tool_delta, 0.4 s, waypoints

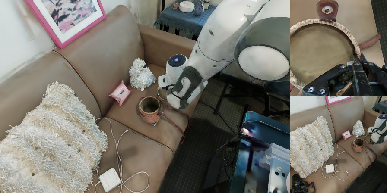R 180 740 545, 17 97 20, 71 2 -71, 6. Camera 862, 0 80 60, 100 0 0

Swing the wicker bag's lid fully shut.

R504490472503544491494
